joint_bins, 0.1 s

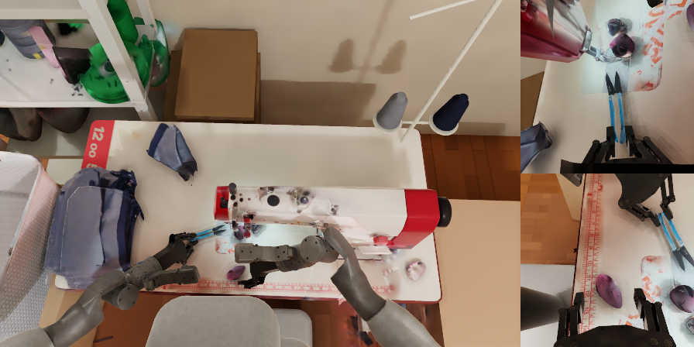R joints 10 35 -39 -110 -6 29 62, 263 16 65, -7 72 -69, 100 10 0, 61. L joints 12 64 40 -113 12 3 1, 348 158 29, 65 -56 -51, -70 -18 -69, 14. Camera 78 -42 1167, 39 2 -92, 4 -100 0

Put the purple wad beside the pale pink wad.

128 128 128 128 128 128 128 211 128 129 128 128 128 127 128 0
